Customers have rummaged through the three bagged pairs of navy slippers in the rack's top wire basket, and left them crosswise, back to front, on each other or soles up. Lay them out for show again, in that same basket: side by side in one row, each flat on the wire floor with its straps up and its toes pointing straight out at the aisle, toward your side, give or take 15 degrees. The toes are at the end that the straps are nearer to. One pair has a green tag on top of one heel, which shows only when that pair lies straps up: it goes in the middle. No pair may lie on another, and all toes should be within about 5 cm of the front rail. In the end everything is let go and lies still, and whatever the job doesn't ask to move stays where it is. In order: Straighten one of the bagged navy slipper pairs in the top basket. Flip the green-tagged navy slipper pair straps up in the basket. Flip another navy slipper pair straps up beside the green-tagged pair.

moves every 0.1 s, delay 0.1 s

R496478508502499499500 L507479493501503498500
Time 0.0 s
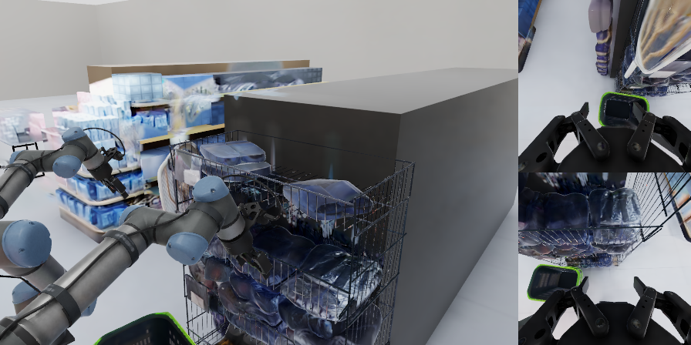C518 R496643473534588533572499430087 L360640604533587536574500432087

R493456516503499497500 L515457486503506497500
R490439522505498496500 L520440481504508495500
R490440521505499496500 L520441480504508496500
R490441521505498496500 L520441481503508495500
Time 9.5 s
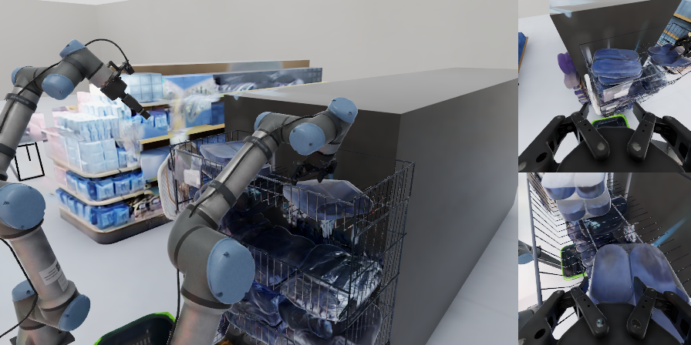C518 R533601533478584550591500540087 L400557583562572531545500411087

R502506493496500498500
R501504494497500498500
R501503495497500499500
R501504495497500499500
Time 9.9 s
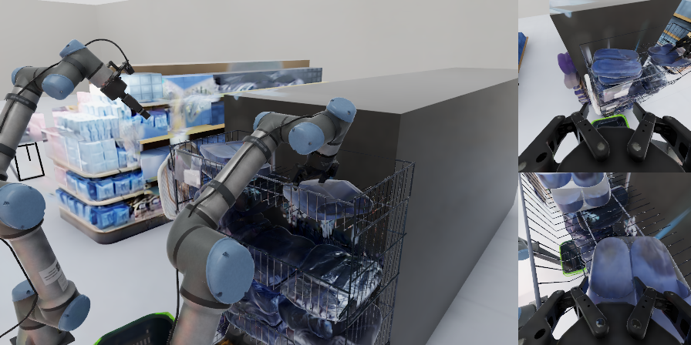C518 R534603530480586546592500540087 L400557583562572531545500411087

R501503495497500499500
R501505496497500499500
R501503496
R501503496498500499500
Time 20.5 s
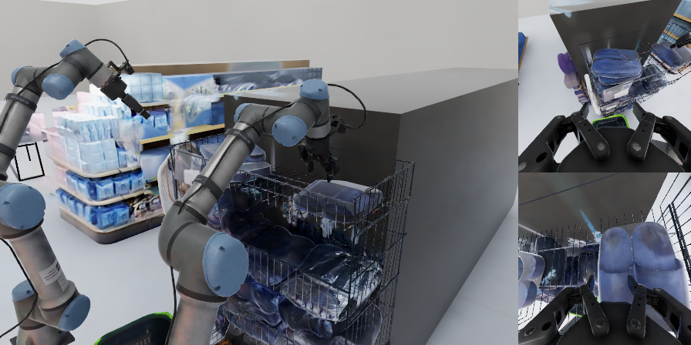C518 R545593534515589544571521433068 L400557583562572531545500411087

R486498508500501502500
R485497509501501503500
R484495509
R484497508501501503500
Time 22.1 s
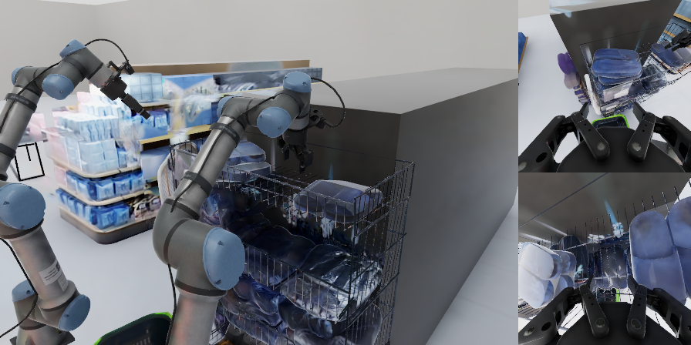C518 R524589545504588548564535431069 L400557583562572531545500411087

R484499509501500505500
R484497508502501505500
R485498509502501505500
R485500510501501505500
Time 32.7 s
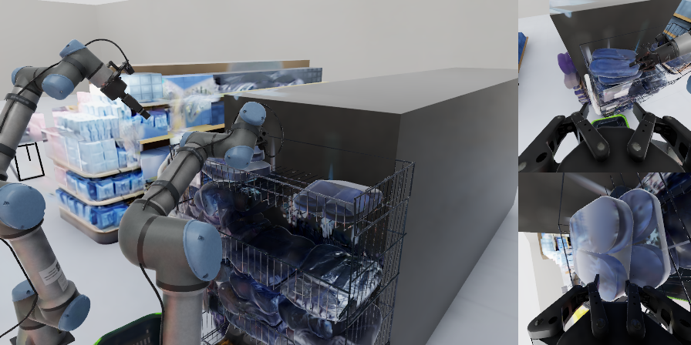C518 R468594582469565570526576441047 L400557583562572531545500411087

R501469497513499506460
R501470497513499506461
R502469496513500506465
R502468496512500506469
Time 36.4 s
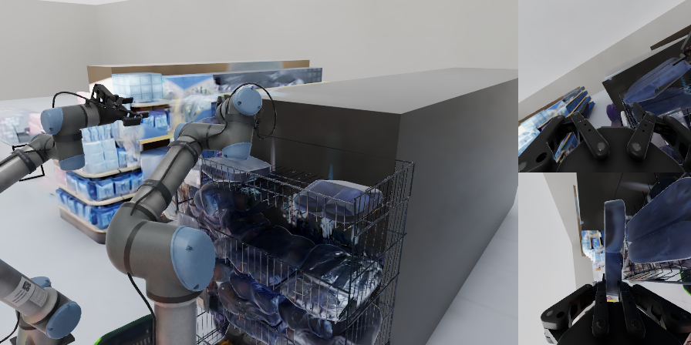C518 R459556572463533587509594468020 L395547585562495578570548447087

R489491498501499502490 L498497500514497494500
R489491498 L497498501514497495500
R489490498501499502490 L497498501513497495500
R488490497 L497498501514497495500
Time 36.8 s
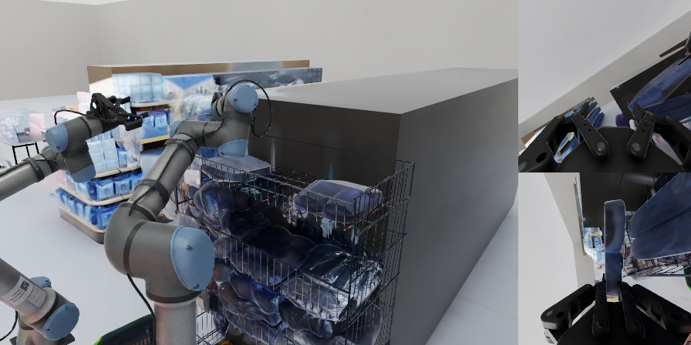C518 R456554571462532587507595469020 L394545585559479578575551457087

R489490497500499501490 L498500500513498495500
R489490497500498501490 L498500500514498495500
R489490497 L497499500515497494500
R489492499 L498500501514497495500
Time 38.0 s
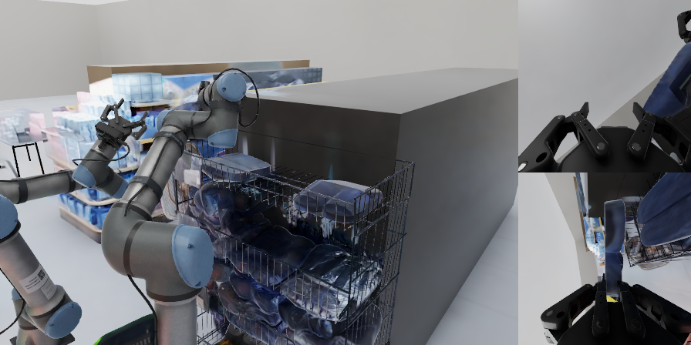C518 R445544569457529586504595470020 L390543584543430557587548494087

R489490497 L496498500514497495500
R489490498500499502490 L497499499513497496500
R488492499 L497500499514498496500
R488491499500499502490 L497502500515498496500
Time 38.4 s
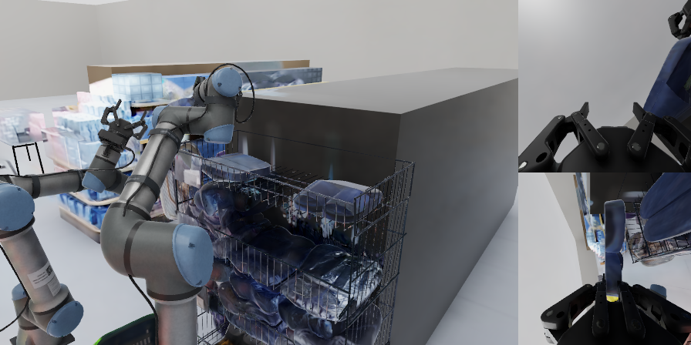C518 R441540567456528585503595470020 L389543583537418544590543506087

R488491498 L498505499514498497500
R488490497501498502490 L499508499514498497500
R486490498 L500511499514498498500
R491492498 L501508500510499498500
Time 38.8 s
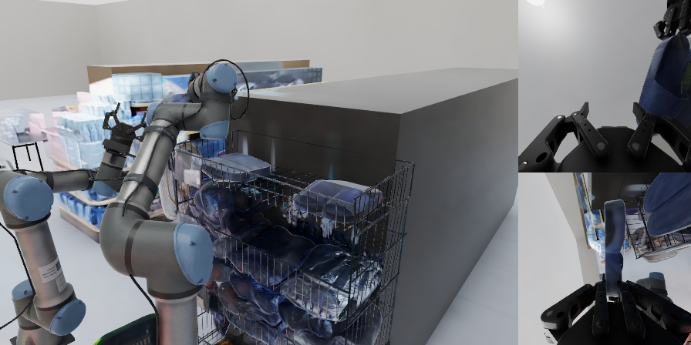C518 R437537567454527585501595470020 L388545583532410529591538515087

R492494499 L502509499507500500500
R493495499500499501490 L503511499507500500500
R490493499 L504516499509500501500
R490492498500499502490 L505516499509499500500
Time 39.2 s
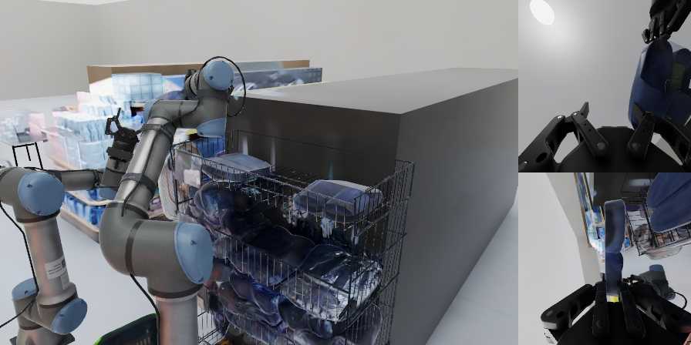C518 R434534566453526584501596471020 L389549582531407519592535520087

R490493499 L505516499509499501500
R493495499 L503511499506500500500
R492493499500499501490 L504512500507500501500
R490493499 L505512500509499502500
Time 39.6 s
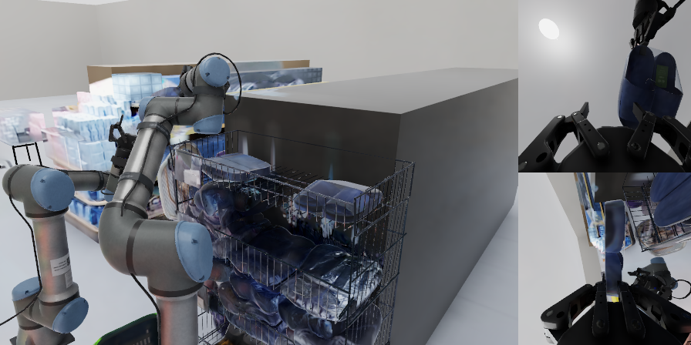C518 R431531565452526584499596470020 L390554582532406510591534524087

R487490498500498502490 L507515501512498503500
R488491499 L507515501511498503500
R488490498 L505507503512498502500
R487490498500499501490 L504500504513497502500
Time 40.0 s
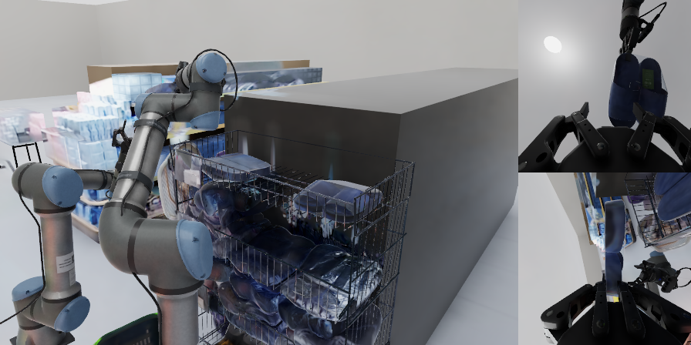C518 R427528564450525583498596471020 L392559582535406498590533530087

R487491498500499502490 L503494505515497503500
R489491498 L502491505513497502500
R490494499500499501490 L500487506511497502500
R492494499 L499486505509497501500
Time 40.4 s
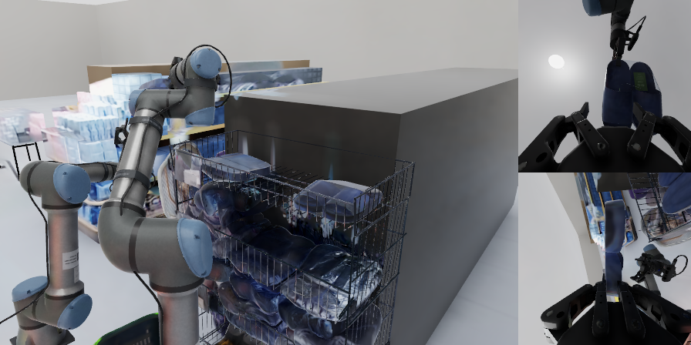C518 R423525563449524583497596471020 L393556584538409484587530538087

R492495500500499501490 L499487505508497501500
R493495500 L500488504508497501500
R495497500 L500492503505498500500
R496497500 L500493503504499500500
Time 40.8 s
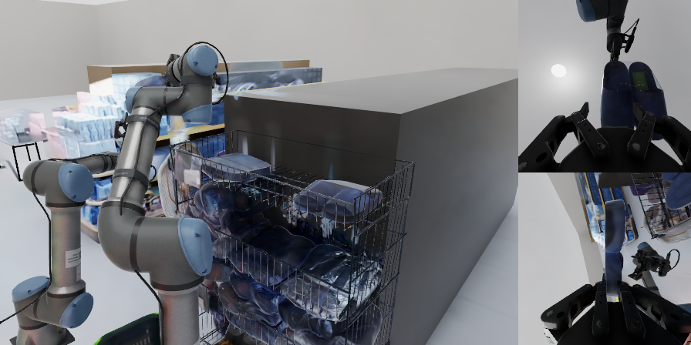C518 R420523563448523582496596471020 L393552585540411476586526544087

R495498500500499501490 L500493503503499500500
R494496499 L500491502504499501500
R494497499 L500493502503499501500
R495497500 L500493502503499500500
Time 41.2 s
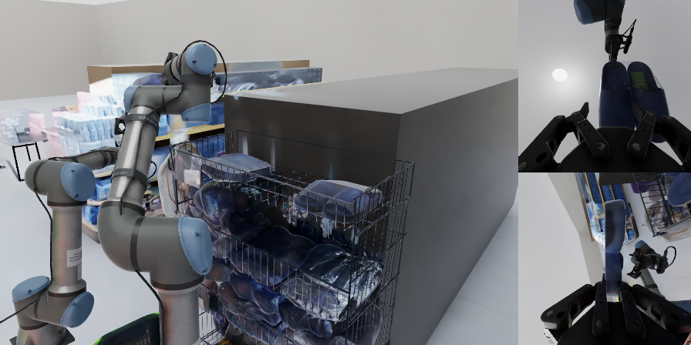C518 R419521563447523582496596471020 L393549585540413473585525547087

R496498500 L500494503
R496498500 L500494502502499500500
R496498500499499501490 L500495502
R496498500 L500495502502499500500
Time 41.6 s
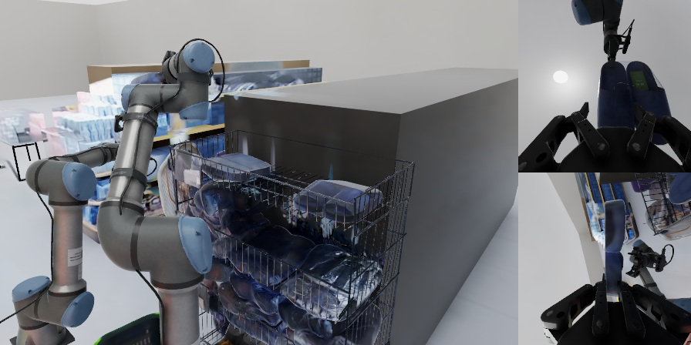C518 R418520562447523582496596471020 L393547586541414470585523548087

R497498500 L500496502
R498499501 L500496502502499500500
R497499500 L500497501
R497500500 L500497501502500501500
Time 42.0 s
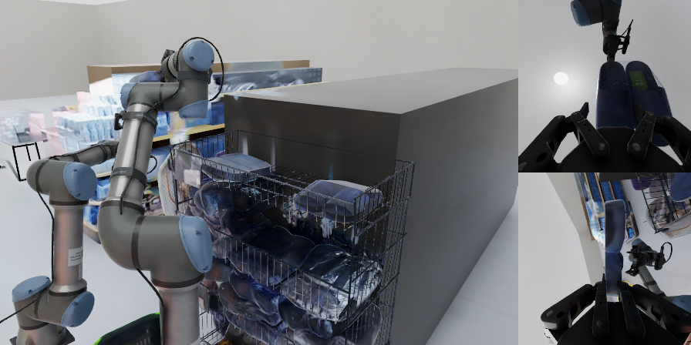C518 R417519562446523581495595470020 L393545586541414469584522549087

R497500500 L500498501
R498498500 L500497502
R498498500 L500498502501499500500
R498499500 L500497502
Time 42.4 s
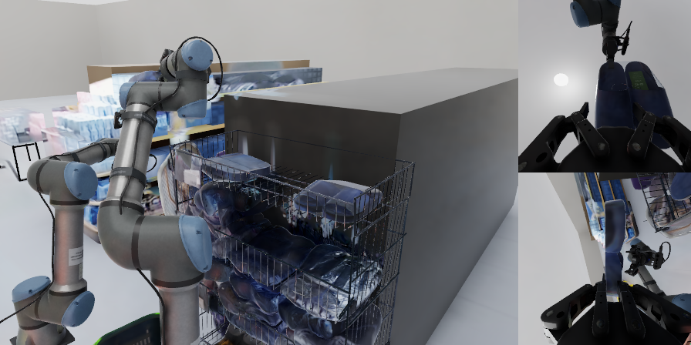C518 R416519562446523581495595470020 L393544586541415467584522550087

R498500500 L500498501
R497500500 L501497501501500500500
R498499500 L501498501
R497498500 L500497501502499500500
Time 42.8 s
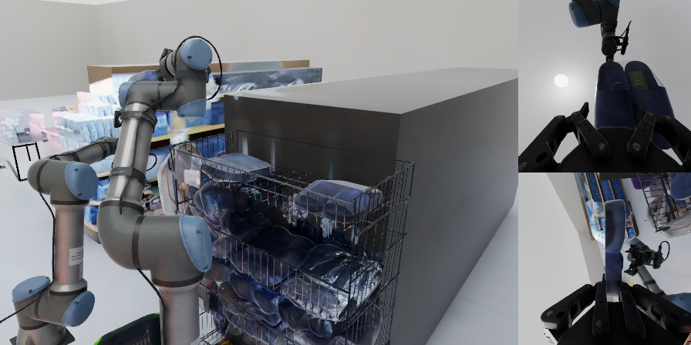C518 R416519562446523581495595470020 L393543587542415467584521550087

R498498499 L500498501
R498500500 L500498501
hold
hold
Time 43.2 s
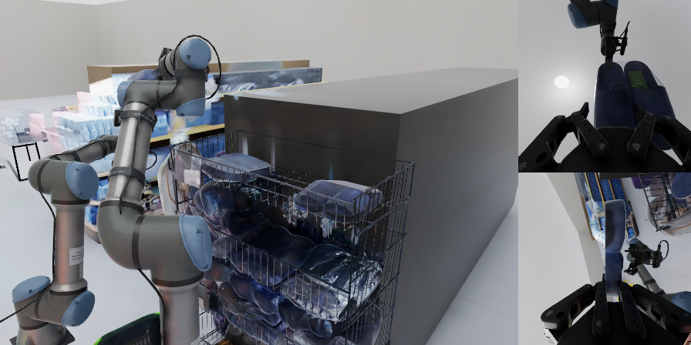C518 R415518562446523581495595470019 L393542587542416466583520551087

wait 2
L506492499500502499500
L512484497500504499500
L514477494500505499500
L511477492500503499500
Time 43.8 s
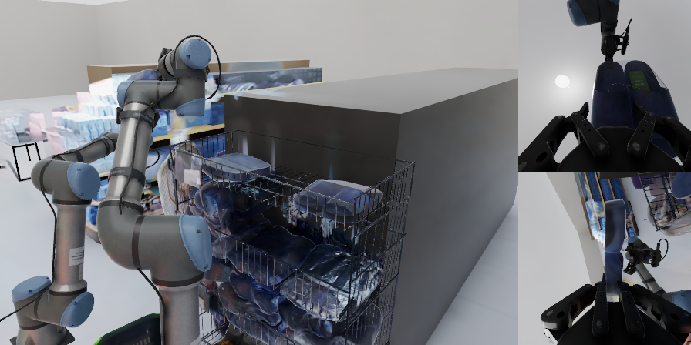C518 R415518562446523581495595470019 L395540586540416465584520550087

L509477491500502499500
L509477491500502499500
L506485494500502500460
L503494497500501500460
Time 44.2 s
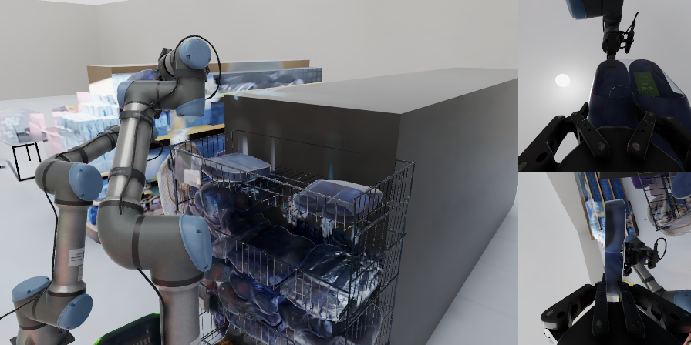C518 R415518562446523581495595470019 L399531583538415463587519546086

L500500500500500500460
L500500500500500500460
L500500500500500500460
L500500500500500500460
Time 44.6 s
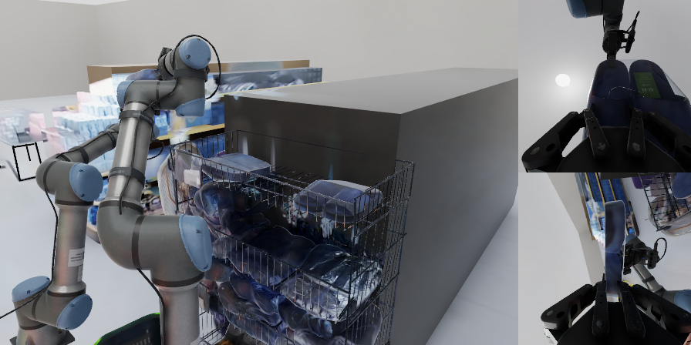C518 R415518562447522581495595471019 L399530583538415463587519546059

L500500500500500500460
hold
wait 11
R500501501500499501533
R500501501500499501533
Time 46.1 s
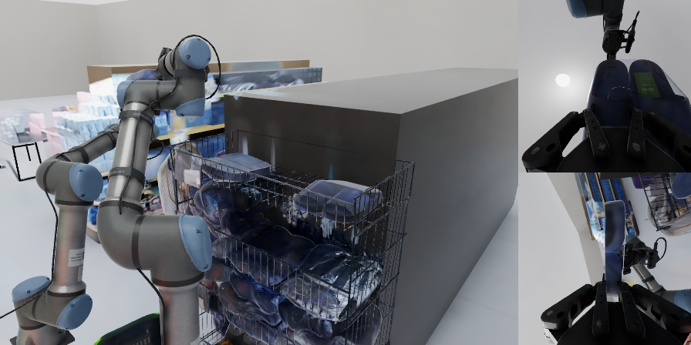C518 R415518561446523581495595470019 L399530583538415463587519546059

R500501501500500501533
R501500502500501500522
R500500501500500500509
hold
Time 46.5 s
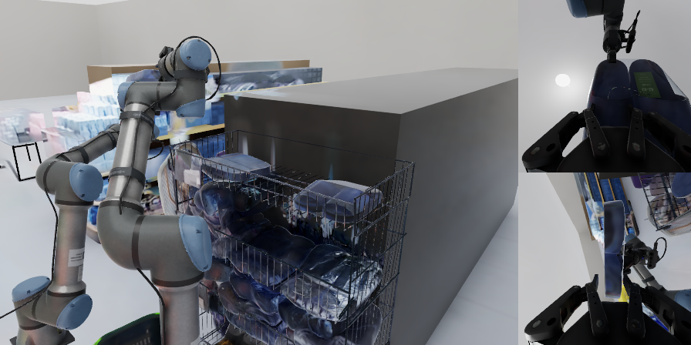C518 R415518562446522581495595470052 L399530583538415463587519546058

hold
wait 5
R503499495
R506497490
R509496486
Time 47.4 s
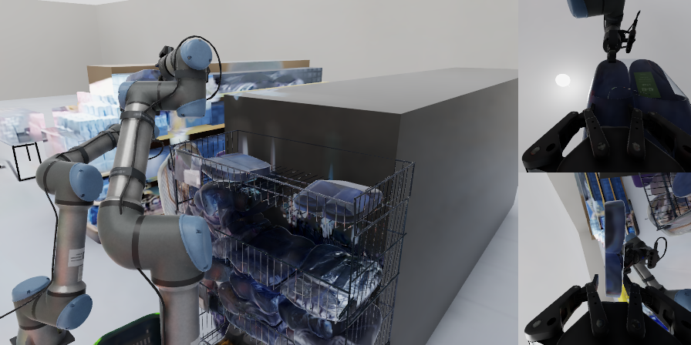C518 R415518561446522581495595470052 L399530583538415463587519546058

R509495485
R509495485
R508496485
R508496485
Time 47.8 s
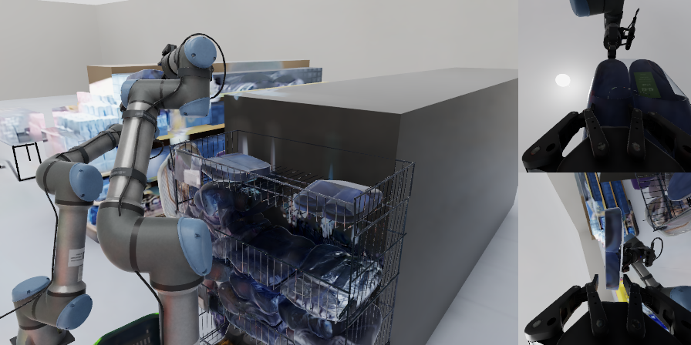C518 R418517557446522581495595470052 L399530583538415463587519546058

R507496487
R508499490 L501500501492499502490
R508501492499500499500 L502499502484498503490
R510505494499500499523 L503499502479498505490
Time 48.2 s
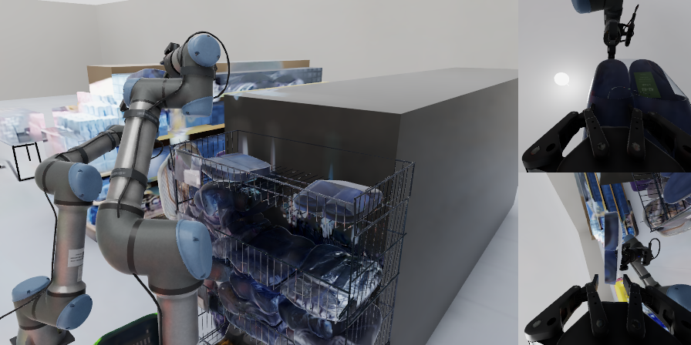C518 R422516553446522581495595470052 L400530583539414468586523545058

R511508497498500498523 L503499502480498504490
R509508499499500499522 L502500501486499503490
R508508500498500498508 L501500501488498503490
R508510502 L501500501489499503490
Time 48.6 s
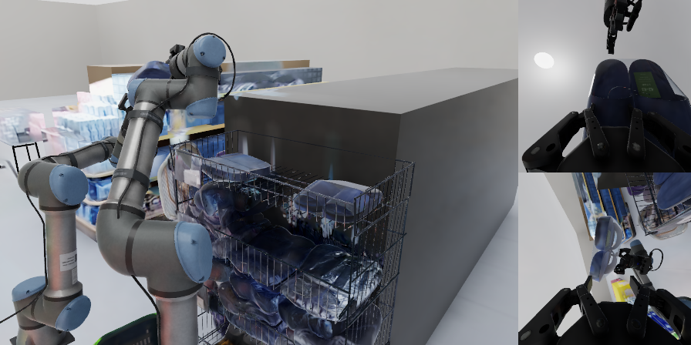C518 R425519552446525581496595468076 L401530584544411489584536541058

R510512502498500498500 L502500501486498503490
R507509502 L502500500490499502490
R507508501499499498500 L502500501491499502490
R508510502498499498500 L502500502491499502490
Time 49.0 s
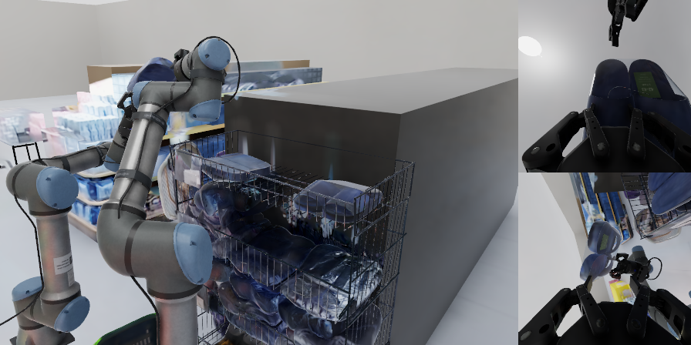C518 R428522553447528580498594466076 L401529585547412503582545536058

R510513503498500498500 L502501502488499503490
R508511503498500498500 L501501501489499503490
R508511503498500498500 L502501501490499503490
R509510502 L502500501490498502490
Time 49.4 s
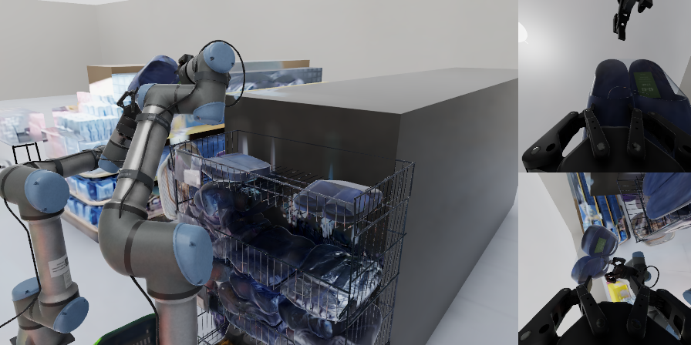C518 R431527554447531579500593464076 L402530585550415515580552531058

R510512503498500498500 L503501501489498502490
R510512504 L502501501489498502490
R509511503498500498500 L502501501489499503490
R509512503498500498500 L502501501489499503490
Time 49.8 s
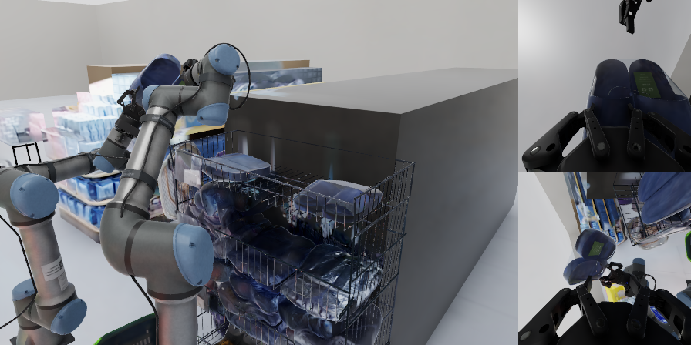C518 R435531555448534578503592462076 L403530586552419528578558525058

R510513503497500498500 L503502501489499502490
R510513503 L503502501489498502490
R510513504498499498500 L503502501490498503490
R509513504498499498500 L502501501490498503490
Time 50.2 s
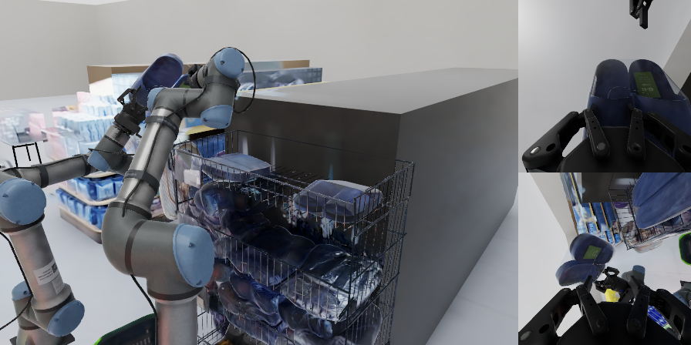C518 R439536556449537577504591459076 L404530587553425540575563518058

R510511503498499498500 L503502501490498503490
R510513503498500498500 L503502501489498503490
R507509502 L502502501493499502490
R507510503498500498500 L502502501493499502490
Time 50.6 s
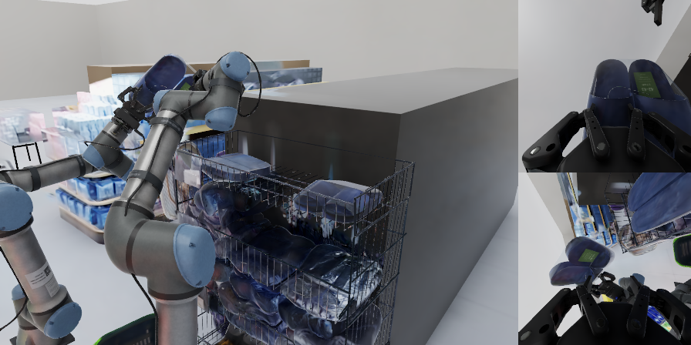C518 R442539557449540576507590458076 L405531587555432549573567512058

R508510503 L502502502493499502490
R510513504498500498500 L503503501490499503490
R510512504 L503502501491499503490
R507509503498500498500 L502501500493499503490
